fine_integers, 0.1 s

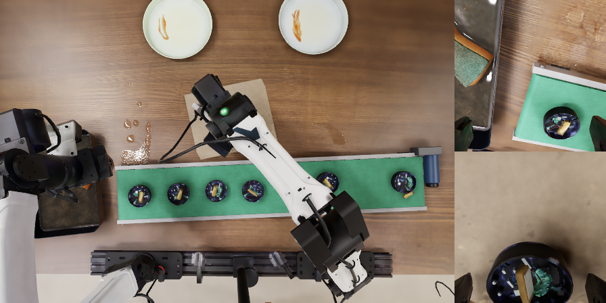R 351 25 24, -1 -1 -100, 79 -62 -1, 83. L 256 333 138, -1 0 -100, 31 -95 0, 82. Camera 288 32 749, 1 0 -100, 0 -100 0
35080,2452,2354,28258,13721,-263,8289,25551,33312,13781,30993,4977,-191,8211

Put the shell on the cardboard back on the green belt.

35085,2450,2341,28246,13713,-237,4684,25563,33313,13779,30993,4975,-188,8290
